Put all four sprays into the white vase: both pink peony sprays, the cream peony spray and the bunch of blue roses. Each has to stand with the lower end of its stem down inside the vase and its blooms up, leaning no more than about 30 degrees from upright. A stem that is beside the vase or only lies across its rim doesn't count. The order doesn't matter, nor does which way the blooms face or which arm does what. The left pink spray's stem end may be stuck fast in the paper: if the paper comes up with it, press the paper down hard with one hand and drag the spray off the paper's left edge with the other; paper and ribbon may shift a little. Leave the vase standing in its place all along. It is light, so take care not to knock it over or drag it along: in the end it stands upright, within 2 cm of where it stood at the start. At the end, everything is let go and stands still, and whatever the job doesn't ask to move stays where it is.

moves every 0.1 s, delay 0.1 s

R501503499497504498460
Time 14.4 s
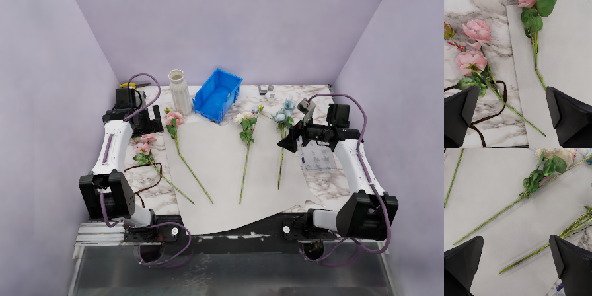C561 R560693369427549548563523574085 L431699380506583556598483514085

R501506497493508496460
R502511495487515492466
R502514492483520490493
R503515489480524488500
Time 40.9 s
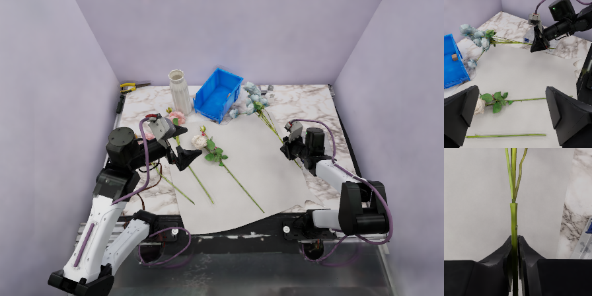C561 R566727374459557572587500549002 L479652340584508553554499416085

R515538480492516499499
R514541478492515499499
R512542478492514498499
R511543478491513498499
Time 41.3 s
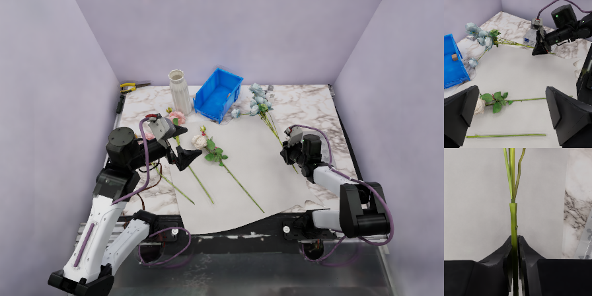C561 R567732372466557575591501541002 L479652340584508553554499416085

R511537480491510498499
R511531482491508498499
R511526483492507498539
R510525483492506498539
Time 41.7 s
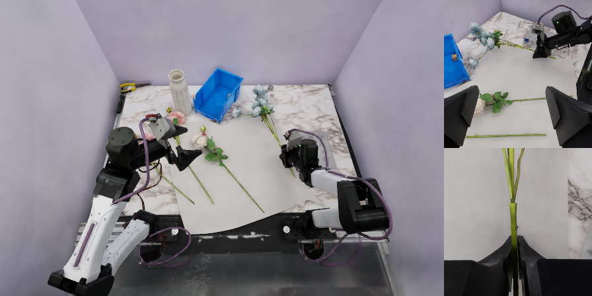C561 R568735371470558576593500536008 L479652340584508553554499416085

R508524483492505499532
R506522484492504500500
R504518487493503500500
R503510492496502500500
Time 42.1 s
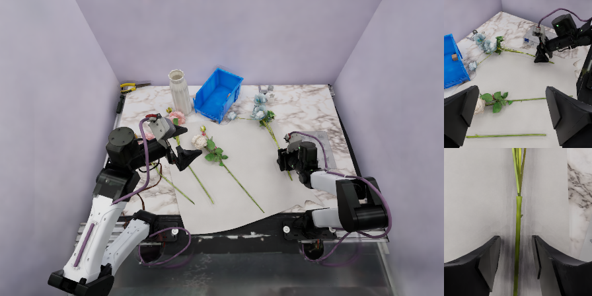C561 R569740367474562574594501533040 L479652340584508553554499416085

R501504496
R501503497
R501503497
R501500496494500498500
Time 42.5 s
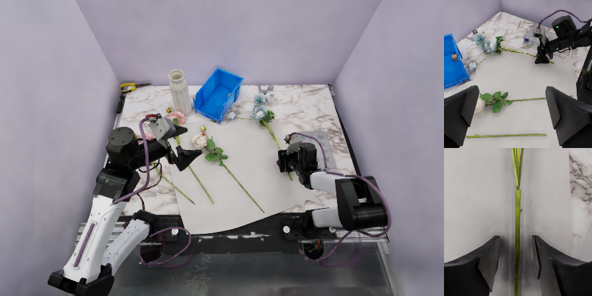C561 R570740367474562574595502532040 L479652340584508553554499416085

R501496495489500496500
R502492494483500494500
R502488493479500492500
R501483494478499492500
R501482493477499492500
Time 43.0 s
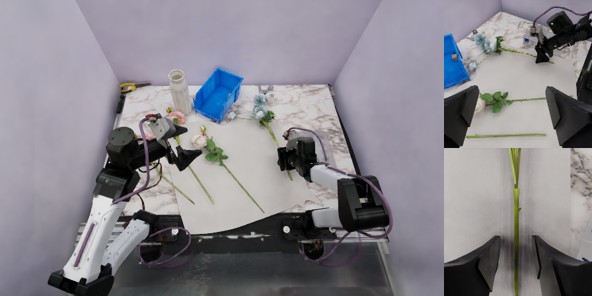C561 R570738367478574564595502531040 L479652340584508553554499416085

R502485490475499492500
R503488486473498491500
R503488484473498491500
R502485484474498491500
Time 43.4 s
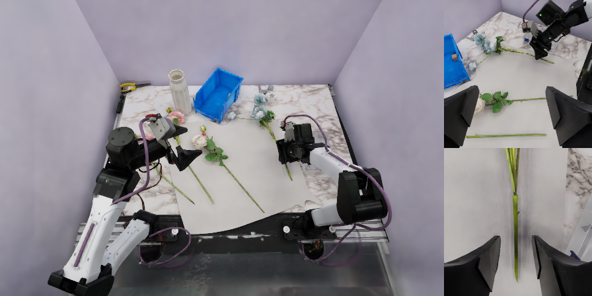C561 R570733367483586549595502530040 L479652340584508553554499416085

R502484484474498491500
R503483483474498491500
R503484484477499492500
R503485483480499493500
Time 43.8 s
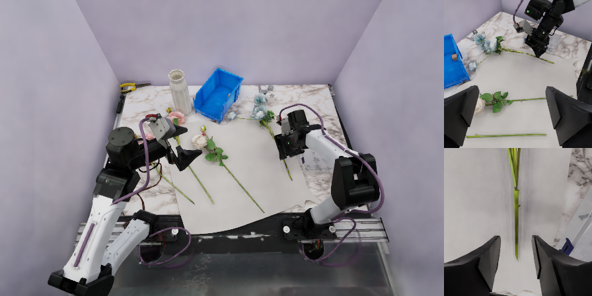C561 R570729366490596526595501530040 L479652340584508553554499416085

R503489484486499495500
R502491487490499497500
R501492491494499499500
R500492496497499499500
